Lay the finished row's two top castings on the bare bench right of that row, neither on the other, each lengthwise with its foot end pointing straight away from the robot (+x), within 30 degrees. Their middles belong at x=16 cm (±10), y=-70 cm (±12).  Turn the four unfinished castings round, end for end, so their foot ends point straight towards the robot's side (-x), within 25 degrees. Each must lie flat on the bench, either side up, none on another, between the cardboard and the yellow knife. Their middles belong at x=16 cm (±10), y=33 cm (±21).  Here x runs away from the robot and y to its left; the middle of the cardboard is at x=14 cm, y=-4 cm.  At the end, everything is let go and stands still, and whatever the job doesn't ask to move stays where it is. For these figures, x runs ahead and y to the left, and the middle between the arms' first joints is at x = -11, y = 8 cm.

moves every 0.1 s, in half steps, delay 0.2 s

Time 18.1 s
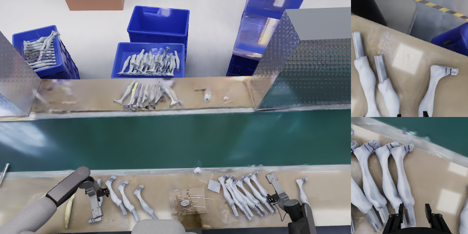C561 R622801300508592539592478534038e606729196 L402810298507599486410500456040e368698249

R372504478498478504500e481516479 L525500512500480502500
R383504481498478506500e485518487 L523500513500484500500e496518502
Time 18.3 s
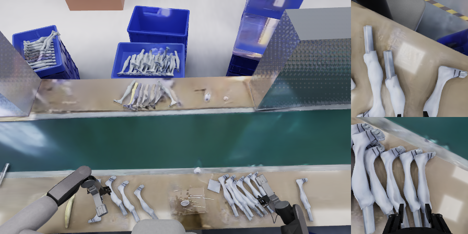C561 R609801298504592539589479541038e604729194 L404810300508599488414500448040e368697251

R393500489498482506500 L519500509500486500500e494522496
R427500492498488504500 L516502505500488500500
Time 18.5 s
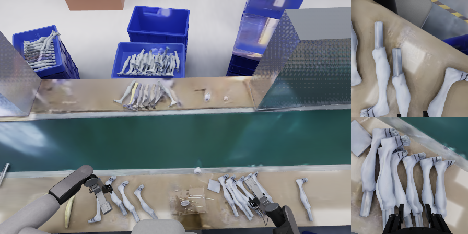C561 R597801297499592538585481549038e603730192 L406810301507599488417500444040e368698252

R454500497500492502500 L510502501500492500500
R482500497 L508500498
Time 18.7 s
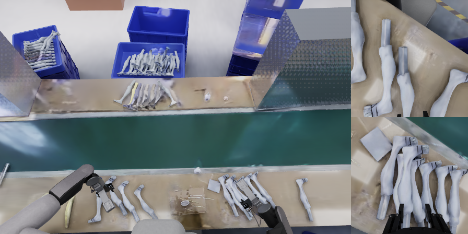C561 R589801296496593537583482553038e603731192 L408810302508599489421500439040e368699252

R492500498 L504500496
L504500496
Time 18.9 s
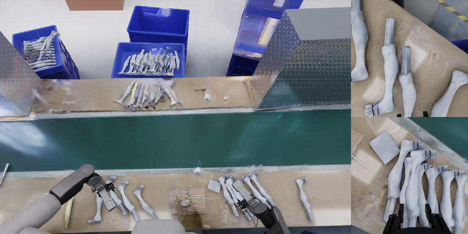C561 R586801295495593537582482554038e603731192 L408810303508599490422500438040e368699252

hold
hold
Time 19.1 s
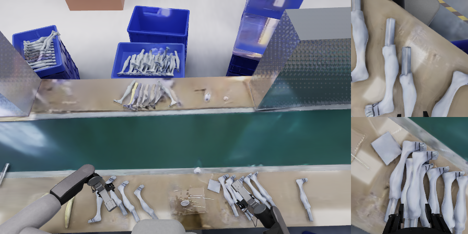C561 R586801295495593537582482554038e603731192 L409810302508599490422500438040e368699252

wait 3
R512514497497494508514 L504512498500502500510
R522530497491488515514 L506524496500502500510
R520542501492494506508 L504538494500502500506
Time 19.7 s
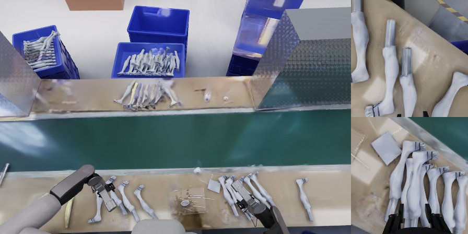C561 R586802295492592537581485556043e603730193 L409811302509599490421501438044e368700253

R505544510 L502546494
R491546515 L502550492e503526518
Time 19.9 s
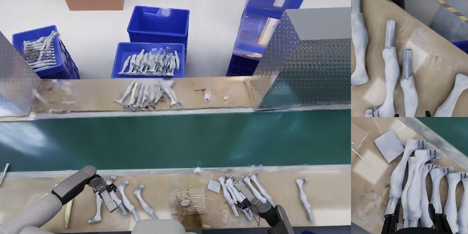C561 R589806295489593534581489558051e605730194 L410814302509599490421501439049e369700254

R493544516 L502550492e503528520
R493534512 L502540494
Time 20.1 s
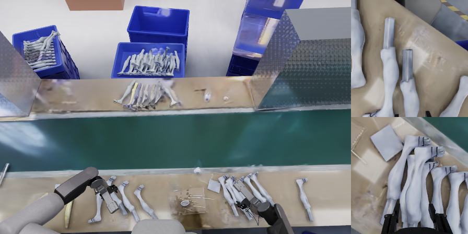C561 R588811297489593534581489558051e606730197 L410819301509599490421501439049e369702256

R495522510 L500528496
R496510506 L498512502
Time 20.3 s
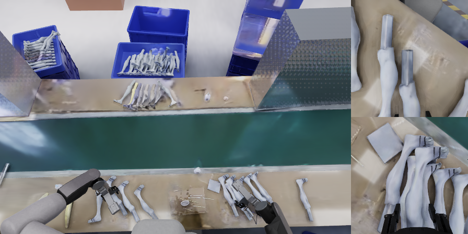C561 R588815298488593534581489558051e607732199 L411823300509599489421501439049e370704258

R500502504 L498504502
hold
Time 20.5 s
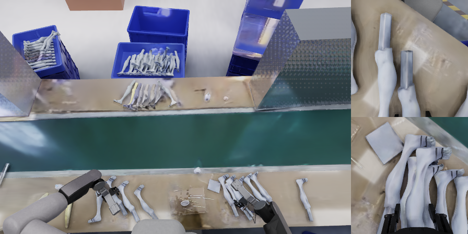C561 R587816298488593534580489558051e607732200 L411825300509599489421501439049e370704259

Re498508500
Re498508500
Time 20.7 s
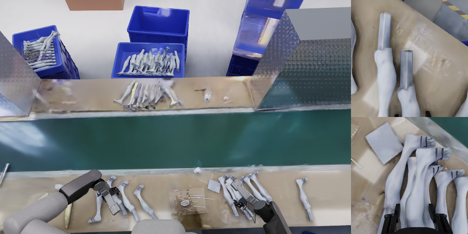C561 R588816298488593534580489558051e607732200 L411825300509599489421501439049e370704259

hold
hold
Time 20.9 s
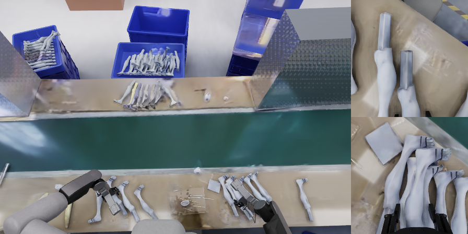C561 R588816299488593534580489559051e607733200 L411825300509599489421501439049e370704259

hold
hold
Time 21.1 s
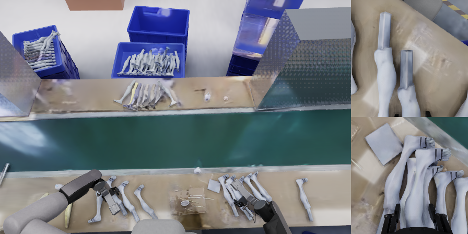C561 R587816299488593534580489559051e607733200 L411825300509599489421501439049e370704259

R500500498500500500460 L500500500500500500460
R500500500500500500460 L500500500500500500460
R498500500500500500462 L500498500500500500464
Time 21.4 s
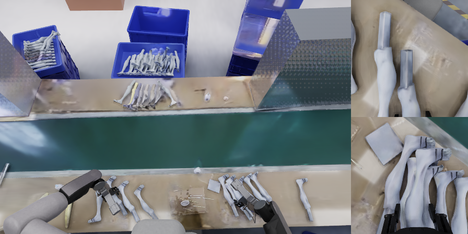C561 R588816299488593534580489558039e607733200 L411825300509599490421501439037e370704259

R500498500500500500469 L500498500500500500469
R500480500500500500469 L500476500500500500469
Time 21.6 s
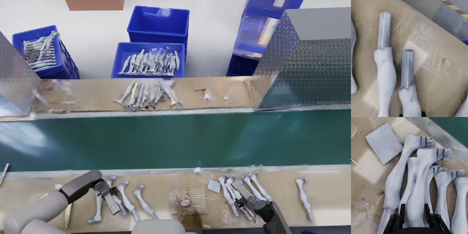C561 R587816299488593534580489558033e607733200 L411825300509599490421501439032e370704259

R500464500500500500469 L500454500500500500469
R510446503 L504438500500488498490
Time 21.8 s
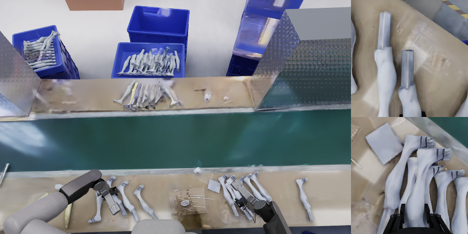C561 R587816299488593534580489558033e607733199 L410824300508599489421500439032e370704258

R520438503500504500490 L504432498500478498490
R548460505500510498490 L506452496502454500490
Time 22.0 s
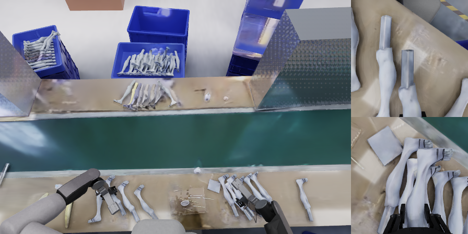C561 R588810299487593533580490559033e606732199 L410817300509599489423500436032e368703254

R568488506502512498490 L508474494502432500490
R591500506500518498490 L507488486500416498490
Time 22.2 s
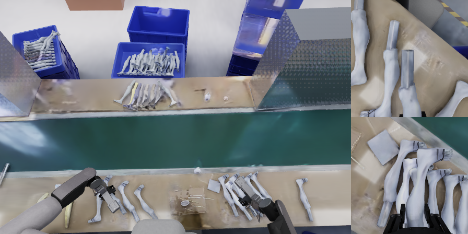C561 R592805299489593534582489556033e606731198 L410812300510599491434500425032e366704248

R601502506500520498490 L507496484500404498490
R603500510500520498490 L509498479500402498490
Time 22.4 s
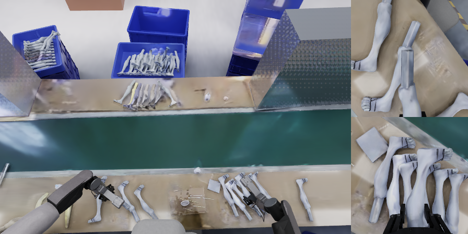C561 R601805300492594534585489551033e606731198 L410811299512599495461500408032e365706241

R601498512500520498490 L509498481502402498490
R601496516502518498490 L509496483502402498490
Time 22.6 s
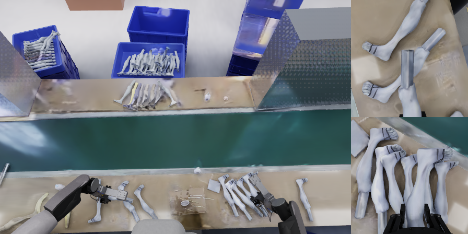C561 R611805300495594534589488545033e607730199 L410811297512599499498499400032e364710234

R601496514502518498490 L509498483502402498490
R603496514502520498490 L509498483502404498490
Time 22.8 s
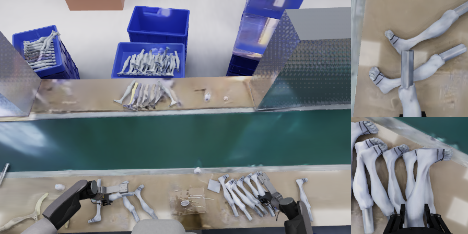C561 R619805301497594535591488540033e608730200 L411811296512599504526500403032e363713230

R601496514502520500490 L507498480500404498490
R601496514500520500490 L505498480498398500490
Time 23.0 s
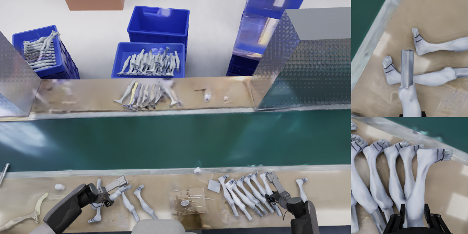C561 R632805302501594535594487532033e609730203 L411811295510599510565501424032e363716225

R601498514500518498490 L503498476498382500490e503520490
R591504514500516498490e513504541 L498500468494374502490e500506504
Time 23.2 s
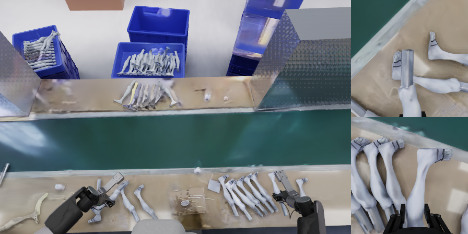C561 R643805303503594535596487525033e611730207 L412811295509599514581501441032e364717224

R581510511500516498490e511506541 L491502454488368503490
R555532513502510498490 L483522445482386505490
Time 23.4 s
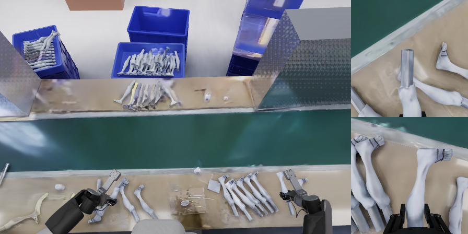C561 R650806304506594535597487521033e612729210 L414810296509598518590500456032e364718223

R535552510502506498490 L478540441480414507490e499424584
R514566503 L481560457486460507490
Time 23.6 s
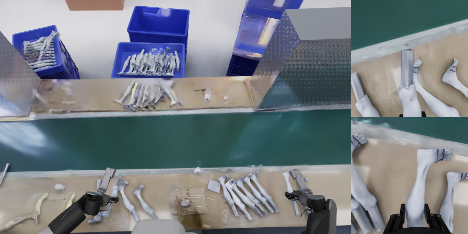C561 R659809305508593535598486515033e613730214 L414811295504598520600496497032e364714228

R506566504 L491570483494496504490
R500548504 L495556488e515482573
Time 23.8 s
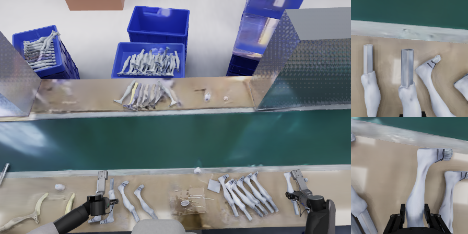C561 R661816305509593535598486514033e613731217 L413816291499599516599499516032e364708237

R500530504 L497538490
R500510508 L500518494
